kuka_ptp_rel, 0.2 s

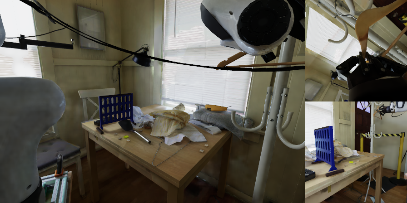R joints 87 -12 -96 -115 110 137 105, 722 -37 523, 85 52 3, 31 -46 -83, 20. Camera 168 -375 443, 41 88 -23, 91 -42 1

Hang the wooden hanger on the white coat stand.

PTP_REL {A1 0.01, A2 0.14, A3 -0.05, A4 0.01, A5 0.16, A6 -0.02, A7 -0.01}
GRIP(0.3)
